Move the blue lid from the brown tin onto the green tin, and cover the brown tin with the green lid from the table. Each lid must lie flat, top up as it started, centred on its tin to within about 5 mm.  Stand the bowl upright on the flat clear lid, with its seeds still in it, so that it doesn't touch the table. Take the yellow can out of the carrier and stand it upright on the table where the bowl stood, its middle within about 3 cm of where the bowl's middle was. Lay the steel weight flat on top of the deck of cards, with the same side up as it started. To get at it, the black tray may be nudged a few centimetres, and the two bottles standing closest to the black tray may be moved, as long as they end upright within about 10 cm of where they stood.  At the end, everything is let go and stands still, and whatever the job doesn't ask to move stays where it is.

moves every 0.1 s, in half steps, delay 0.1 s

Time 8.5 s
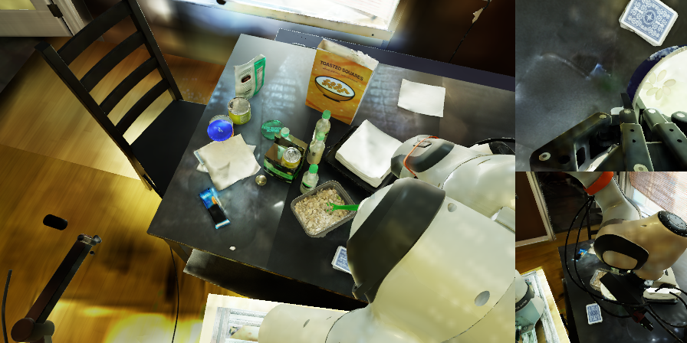C562 R597715323481598499402481498005e544574262

R679528457
R679534459
R678542463
R678548466504498505495
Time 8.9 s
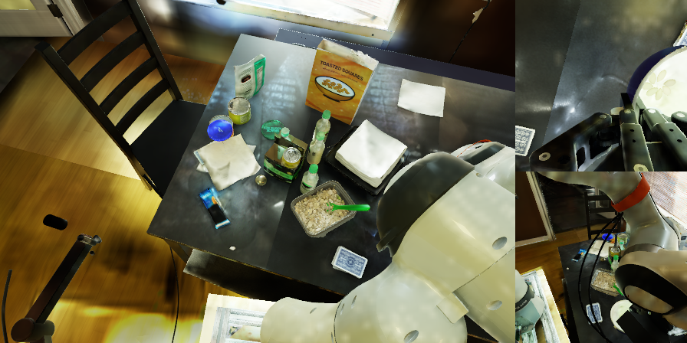C562 R623718313482598497402482498005e554580270

R676558469505498503496
R675564471505498503496
R661566476505496503495
R648568483507496504496
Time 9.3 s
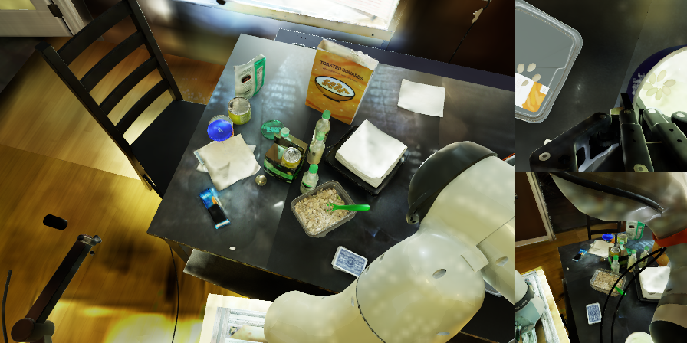C562 R648726304482598496402482499005e567590279

R623560494507496504495
R603552501509496505495
R576540511510498503495
R557528516511498504496
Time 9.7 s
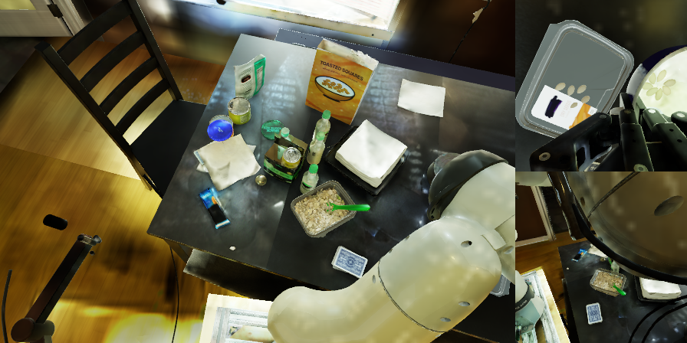C562 R663734299481598494402481499005e578601283

R534516521512498502495
R521506524512498502496
R512500523512498502496
R508498523512498502495
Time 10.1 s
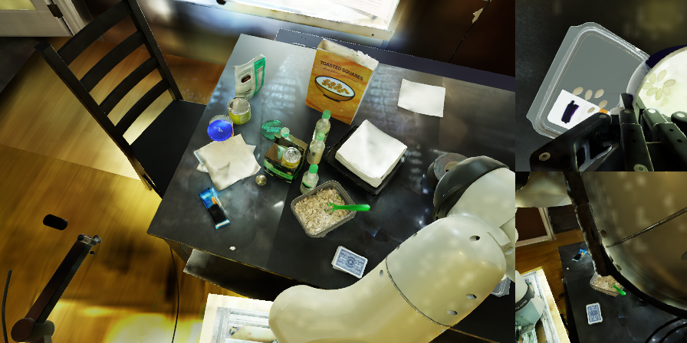C562 R667736299481598494402481498005e582605283

R506498522512498502496
R505500519512498502496
R504500514511500501495
R505500507506500501496
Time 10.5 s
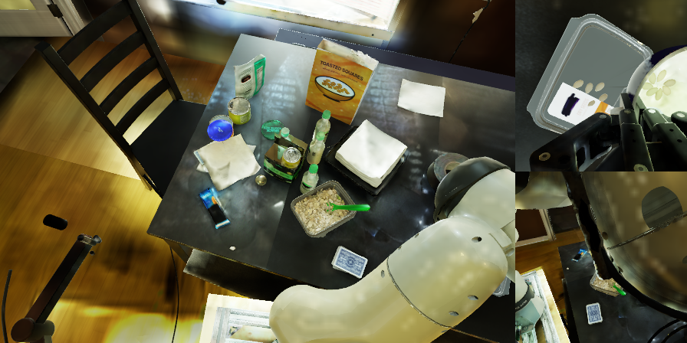C562 R667735301480598498402480497005e582605283

R502500504
hold
hold
hold
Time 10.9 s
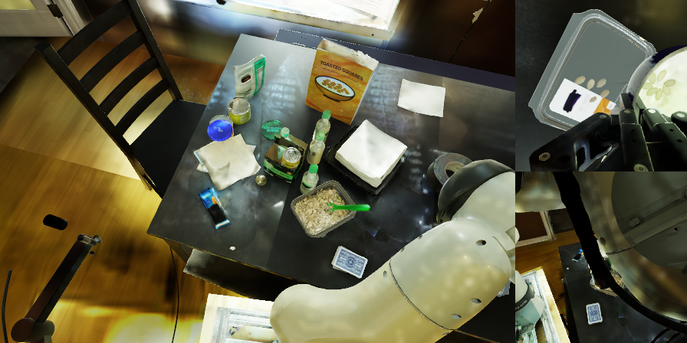C562 R668735302480598500402480497005e583605282

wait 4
R509500496
R518502492
R534504485
R551506476
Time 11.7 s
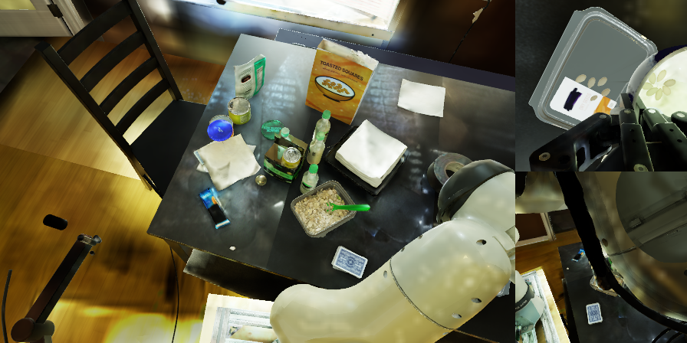C562 R669735302480598500402480497005e584607282

R560516467
R566528464
R559540469
R551548476
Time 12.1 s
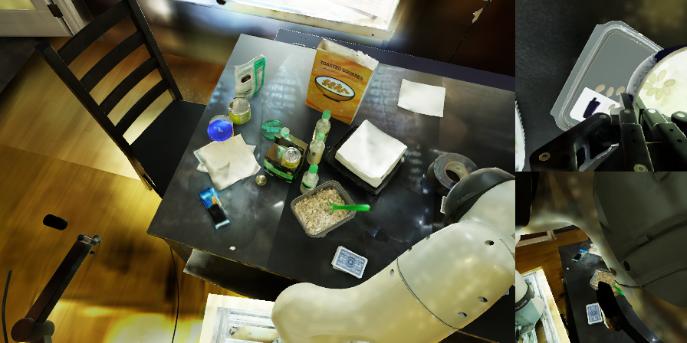C562 R677738297480598499402480498005e588611281

R534550489
R522548498
R513538505
R510528506
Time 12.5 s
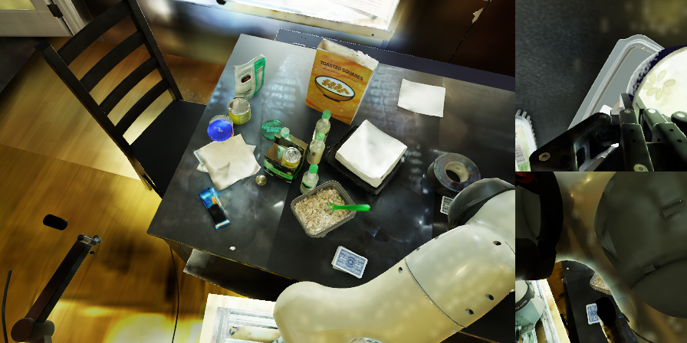C562 R680745295479598498402479497005e592618281

R510516506
R510508503
R511502501
R509502500
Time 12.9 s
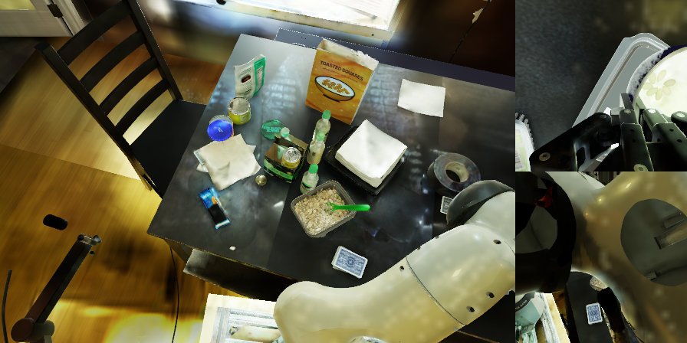C562 R680747296479598498402479497005e593620281

R507502499504500498534
R507502499503500499534
R507502499501500498531
R504502500501500498522
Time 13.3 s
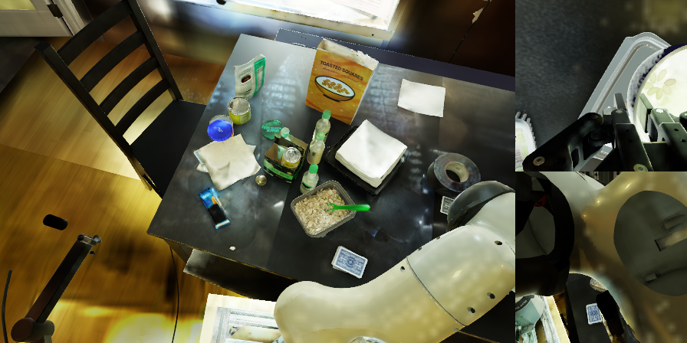C562 R681746296479598499402479497026e593620281

R500504500501500498512
R500504500
R500504500
R501504498
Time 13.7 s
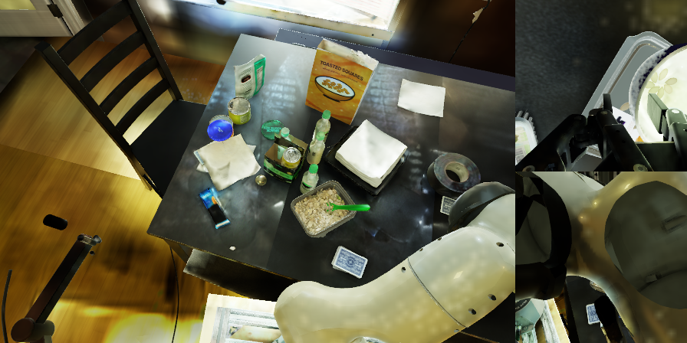C562 R681747296479598500402479497039e594620280

R499504497
R499504497
R497502498
hold
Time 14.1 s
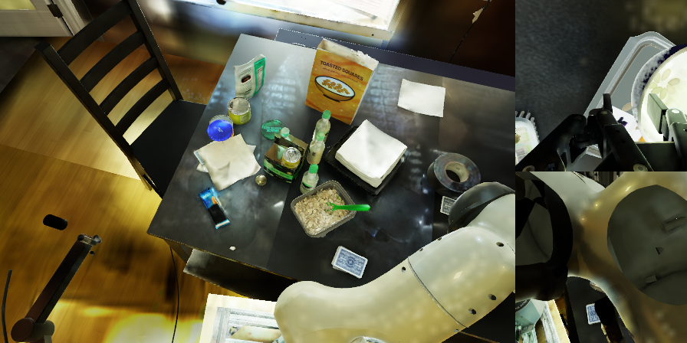C562 R682747296480598499402480497039e594620280

R497500498
R490476497
R485454498
R464418498
R444386498500502500500
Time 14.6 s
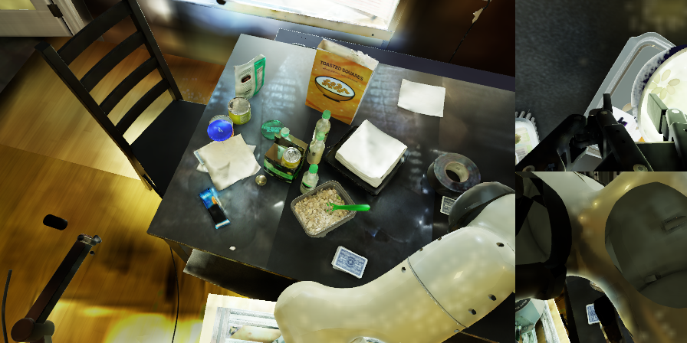C562 R682745296481598500402481497039e592617280

R395370498500504500500
R351366498500506500500
R310388498499510497500
R286410500499512497500
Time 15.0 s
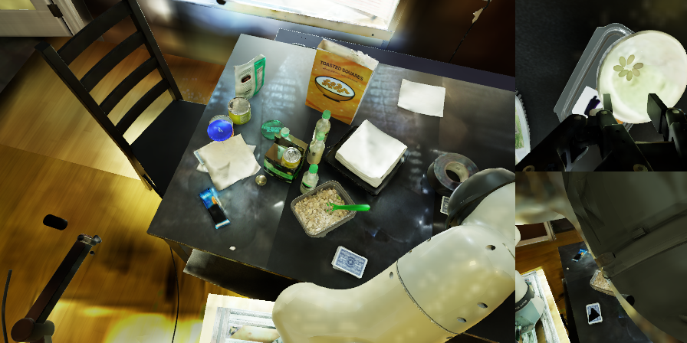C562 R670729298482598503402482499039e582602278

R271436503500514496500
R267454506500514496500
R269466509501514494500
R274472514503514495500
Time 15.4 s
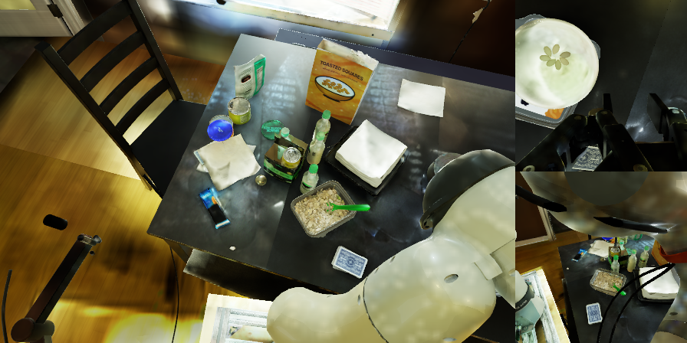C562 R641724301484599504401484504039e564585272

R280478522503514495500
R286484528504514493500
R292488538504514493507
R295492545507514492507
